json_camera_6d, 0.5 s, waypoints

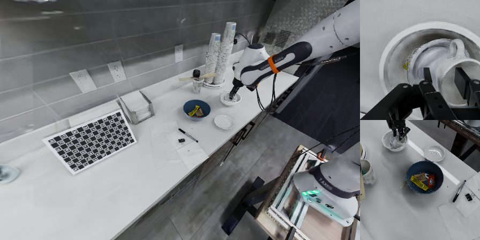R 374 -171 881, 4 53 85, -61 68 -40, 35. Camera 601, 1 -67 -74
{"arm": {"position": [0.374, -0.171, 0.881], "rotation": [0.794, 0.499, -0.348, -0.607, 0.685, -0.403], "gripper": 0.035}}

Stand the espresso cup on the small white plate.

{"arm": {"position": [0.371, -0.176, 0.887], "rotation": [0.806, 0.486, -0.338, -0.591, 0.691, -0.416], "gripper": 0.035}}
